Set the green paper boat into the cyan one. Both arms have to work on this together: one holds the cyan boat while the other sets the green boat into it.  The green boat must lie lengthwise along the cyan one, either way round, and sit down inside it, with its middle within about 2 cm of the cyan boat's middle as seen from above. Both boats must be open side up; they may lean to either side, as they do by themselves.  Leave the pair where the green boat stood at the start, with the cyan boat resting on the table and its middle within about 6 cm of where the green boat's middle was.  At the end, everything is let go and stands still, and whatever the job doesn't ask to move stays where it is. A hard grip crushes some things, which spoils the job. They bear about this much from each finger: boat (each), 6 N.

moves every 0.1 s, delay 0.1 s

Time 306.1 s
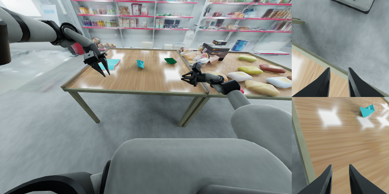C546 R564583378428538558544461581023e607581261 L446562346533593484411525462023e437505282

R489490507496499506500 L496489505499504499500
R493485507497499504500 L494490503498503499500
R493487505498499503500 L492493501498502500500
R495489503 L493495500
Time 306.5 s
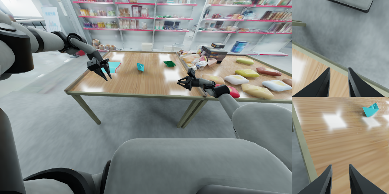C546 R561593380425537555546470584023e604585264 L446569349533593483410526466023e436511286

R495490502499499502500 L493495498
R495493503498499503500e493483505 L494496499498502500500
R493495503497498504500 L494496500
R493490504499498503500 L494495499
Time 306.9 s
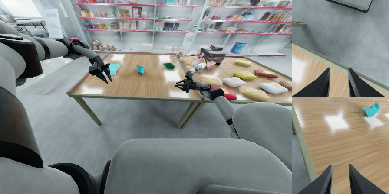C546 R560601381423536553547476585023e602587265 L445575349534593482409527467023e434516288

R495488503 L495496498
R497490502e497489502 L496498499
R498496500e498491501 L496500499
R498496499 L498498498
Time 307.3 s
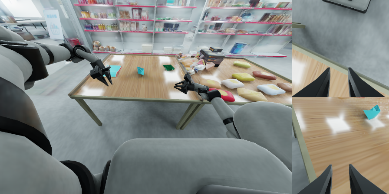C546 R559604383422535552547477585023e600588266 L444579349533593481409526468023e433518289

R498494499 L498498499
R498496499
R499498499
hold
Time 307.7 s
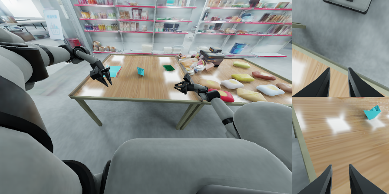C546 R559604383422535552547477585023e600588266 L443580349533592481409526467023e433519289

hold
hold
hold
hold
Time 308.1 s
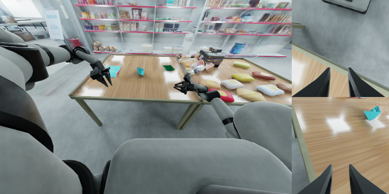C546 R558604383422535552547477585023e600588267 L443580349533592481409526467023e433519289

hold
B505499499
B510498497
B515498496
B518497496
B519497496
B520497496
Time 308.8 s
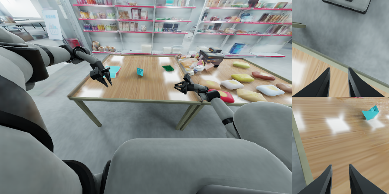C546 R558604383422535552547476585023e600588266 L443580349533592481409526467023e433519289

B520496496
B520496496
B520496496
B519497496
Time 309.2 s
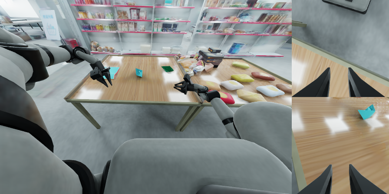C546 R558604383422535552547476585023e600588266 L443580349533592481409526467023e432519289

B519497496
B519497496
B519497495
B520496495
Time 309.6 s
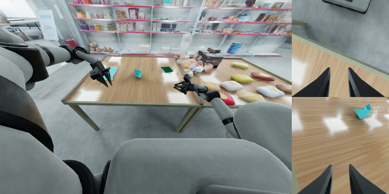C546 R558604382422535552547476585023e600588266 L443580349533592481409526467023e433519289

B520496496
B520496496
B520497496
B519497496
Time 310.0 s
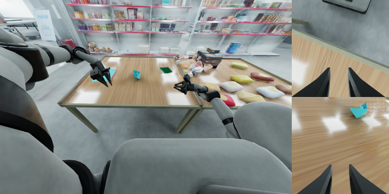C546 R558604382422535552547476585023e600588266 L443580349533592481409526467023e432519289

B519497496
B519497496
B520496495
B520496495
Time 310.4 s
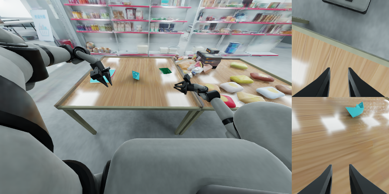C546 R558604382422535552547476585023e600588266 L443580349533592481409526467023e433519289

B520496496
B520497496
B519497496
B519497496
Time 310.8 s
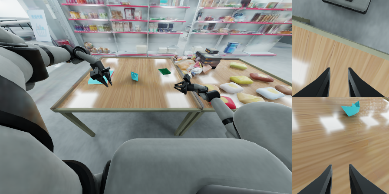C546 R558604382422535552547476585023e600588266 L443580349533592481409526467023e433519289

B519497496
B519497496
B520497496
B520496496
